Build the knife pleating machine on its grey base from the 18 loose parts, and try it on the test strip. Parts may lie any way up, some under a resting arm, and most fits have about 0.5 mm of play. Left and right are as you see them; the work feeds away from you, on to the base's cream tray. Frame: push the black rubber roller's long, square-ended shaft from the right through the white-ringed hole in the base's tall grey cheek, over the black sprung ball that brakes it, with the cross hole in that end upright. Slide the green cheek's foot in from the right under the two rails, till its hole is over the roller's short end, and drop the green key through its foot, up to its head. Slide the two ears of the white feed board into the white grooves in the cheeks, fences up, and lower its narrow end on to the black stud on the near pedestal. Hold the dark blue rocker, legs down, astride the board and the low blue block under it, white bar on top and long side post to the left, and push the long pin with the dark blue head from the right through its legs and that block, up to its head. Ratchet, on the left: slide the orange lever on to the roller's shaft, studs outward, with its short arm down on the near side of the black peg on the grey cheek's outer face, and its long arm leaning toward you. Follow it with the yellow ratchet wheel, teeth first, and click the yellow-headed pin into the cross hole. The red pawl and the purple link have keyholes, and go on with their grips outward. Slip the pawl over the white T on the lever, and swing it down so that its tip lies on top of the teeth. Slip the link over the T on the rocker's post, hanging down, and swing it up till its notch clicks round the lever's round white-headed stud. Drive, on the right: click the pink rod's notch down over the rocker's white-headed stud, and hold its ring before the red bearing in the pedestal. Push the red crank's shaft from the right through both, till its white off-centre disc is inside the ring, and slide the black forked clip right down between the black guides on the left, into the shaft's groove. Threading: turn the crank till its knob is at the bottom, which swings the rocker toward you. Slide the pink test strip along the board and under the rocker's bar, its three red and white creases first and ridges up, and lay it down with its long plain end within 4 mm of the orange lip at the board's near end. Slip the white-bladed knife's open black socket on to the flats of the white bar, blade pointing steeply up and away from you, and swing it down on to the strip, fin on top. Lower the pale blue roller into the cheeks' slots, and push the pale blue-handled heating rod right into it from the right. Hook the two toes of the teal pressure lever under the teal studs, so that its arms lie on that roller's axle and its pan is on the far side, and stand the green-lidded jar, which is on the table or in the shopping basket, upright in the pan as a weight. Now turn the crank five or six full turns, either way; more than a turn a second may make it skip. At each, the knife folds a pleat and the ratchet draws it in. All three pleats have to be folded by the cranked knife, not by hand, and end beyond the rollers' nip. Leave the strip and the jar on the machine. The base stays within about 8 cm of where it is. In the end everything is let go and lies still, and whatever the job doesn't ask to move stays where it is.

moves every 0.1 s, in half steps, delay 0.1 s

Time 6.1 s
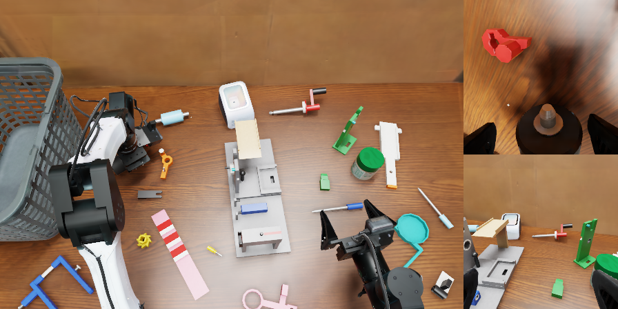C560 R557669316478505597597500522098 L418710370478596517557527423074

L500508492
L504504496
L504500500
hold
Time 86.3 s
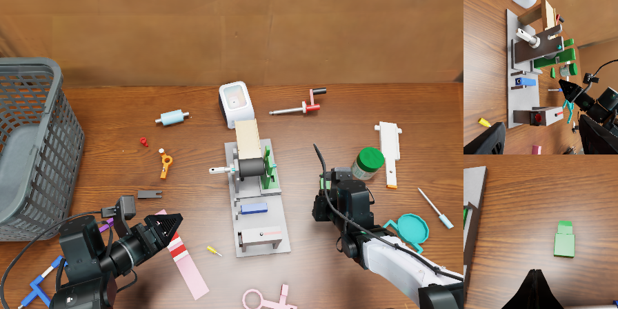C560 R556703338491569572600509503000 L464666307563544564554416505060

R547516487505522478500
R542514490503518482500
R536514492499516486500
R532514492497514488500
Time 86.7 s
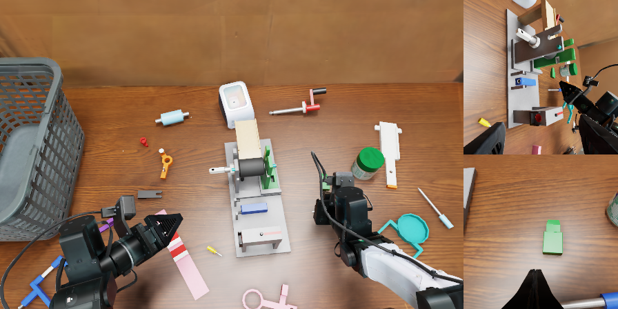C560 R558704337498567575600504499000 L464666307563544564554416505060

R528512495497512490500
R526514495497510490500
R526512495498510492500
R522512495496508494500
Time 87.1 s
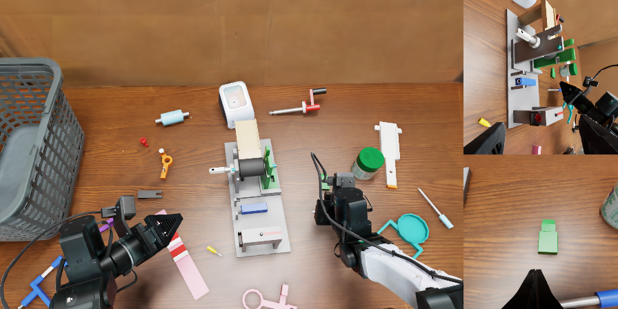C560 R559704337501566575600502497000 L464666307563544564554416505060

R516512497496506494500
R512510497496504496500
R508510498
R504506498
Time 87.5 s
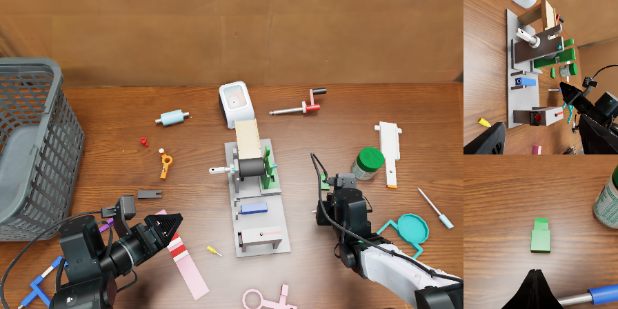C560 R561704337504567575600499495000 L464666307563544564554416505060

R502506498
hold
hold
hold
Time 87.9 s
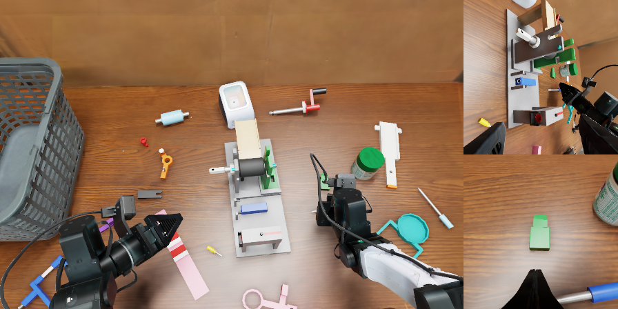C560 R561705336504567574600499495000 L464666307563544564554416505060

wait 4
R503512514500502500540
R506524530500502500540
R506528540502502502532
R502518544504500502510
